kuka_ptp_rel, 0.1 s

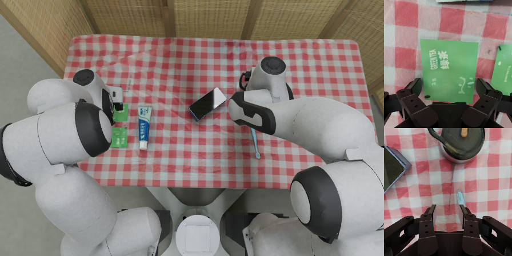R joints 12 4 -3 -144 0 147 -31, 459 -176 118, -1 0 -100, -9 -100 0, 36. L joints 18 24 -1 -137 1 161 55, 471 400 10, 0 0 -100, -99 -12 -1, 85. Camera 69 42 1092, 30 1 -95, 3 -100 0

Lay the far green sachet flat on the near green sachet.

R: PTP_REL {A1 -0.18, A2 -0.40, A3 -0.17, A4 -0.38, A5 -0.46, A6 0.03, A7 -1.07}
R: GRIP(35.7)
L: PTP_REL {A1 -0.03, A2 0.17, A3 0.03, A4 0.04, A5 0.03, A6 0.31, A7 -0.05}
L: GRIP(84.9)
